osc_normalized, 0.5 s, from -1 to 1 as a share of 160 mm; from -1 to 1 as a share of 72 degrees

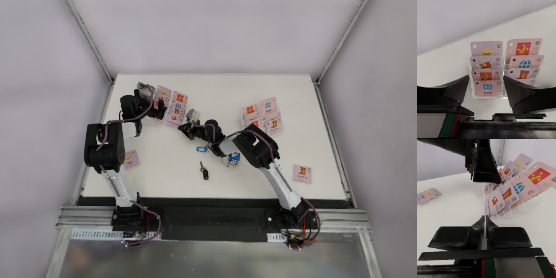R 406 162 39, 45 89 -5, 89 -45 2, 0. L 505 277 91, 87 -40 -30, -43 -90 -6, 90. Camera -179 11 941, 50 2 -87, 2 -100 -1

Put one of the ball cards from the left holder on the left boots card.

[0.000, 0.000, 0.000, 0.000, 0.000, 0.000, 1.00, -0.005, -0.007, -0.006, -0.001, 0.002, -0.004, -1.00]
